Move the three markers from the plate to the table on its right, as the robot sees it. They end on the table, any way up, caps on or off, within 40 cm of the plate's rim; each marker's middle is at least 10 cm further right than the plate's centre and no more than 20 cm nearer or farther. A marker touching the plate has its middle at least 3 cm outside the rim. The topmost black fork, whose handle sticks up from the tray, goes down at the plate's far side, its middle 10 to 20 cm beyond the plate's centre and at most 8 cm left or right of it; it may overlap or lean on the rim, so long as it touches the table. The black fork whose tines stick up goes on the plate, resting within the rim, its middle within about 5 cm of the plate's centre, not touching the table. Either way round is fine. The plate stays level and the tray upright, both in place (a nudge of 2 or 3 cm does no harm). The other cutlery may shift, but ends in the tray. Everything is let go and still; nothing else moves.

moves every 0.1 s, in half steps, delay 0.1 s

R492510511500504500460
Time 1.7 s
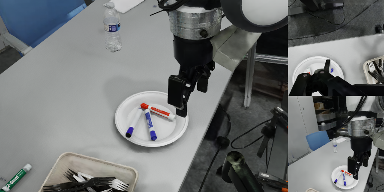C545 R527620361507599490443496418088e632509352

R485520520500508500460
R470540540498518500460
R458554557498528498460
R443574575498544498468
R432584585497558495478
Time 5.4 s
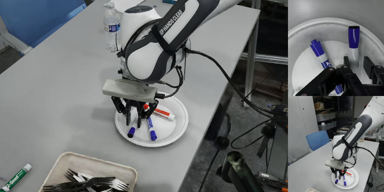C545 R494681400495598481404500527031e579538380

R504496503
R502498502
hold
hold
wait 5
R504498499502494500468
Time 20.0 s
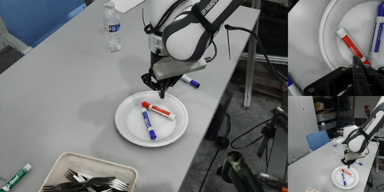C545 R515668418499600497406498467002e593525378

R464502453502504500528
R453506435504506499518
R446524424505508497508
R442544421506508497500
R453562445506508497500
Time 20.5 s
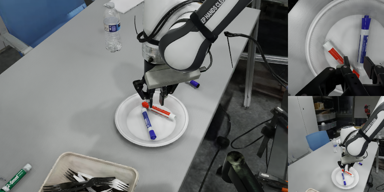C545 R509668407499600497404498471032e592525376

R464578471506506497500
R476580497505504497500
R482574514505502497500
R483560520
R483550518
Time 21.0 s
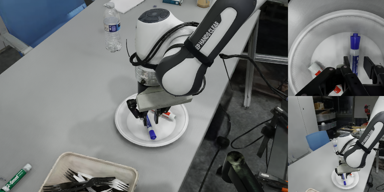C545 R506678400499600498403499475032e585530374

R482534514
R484524512
R484518512
R486516510
R486516510
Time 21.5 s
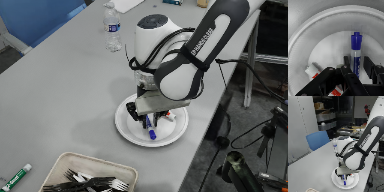C545 R506681400499600498403499476032e583532375

R488516511
R491516509
R493512505
R496508501
hold
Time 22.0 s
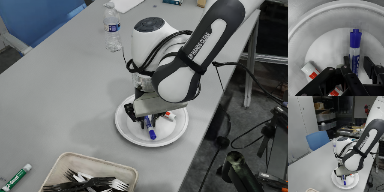C545 R504683402500600500403500475032e581534375

hold
R502496500
R502496500
R504496501
R504496499
R502496498
R502496498
R504496499
R502496498
R504496499
R504496499
R504496499
R504496499
R504496499
R504498499
R504498499
